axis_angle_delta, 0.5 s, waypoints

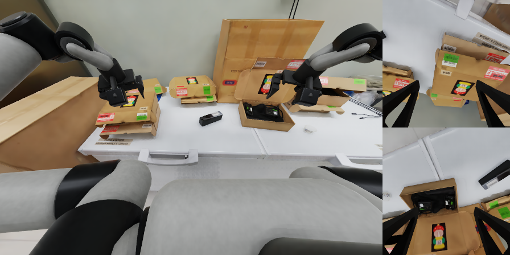R 431 -290 266, 25 0 -97, 33 94 8, 89. L 430 293 271, 27 1 -96, -33 94 -8, 89. Base. Camera 63 60 488, 70 0 -72, 0 -100 0

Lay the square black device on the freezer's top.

right position: 0.0 0.0 0.0; rotation: -0.17 -0.35 -0.92 0.1
left position: 0.0 0.0 0.0; rotation: -0.52 -0.65 0.56 0.2
base: 2.2 -1.1 -0.1
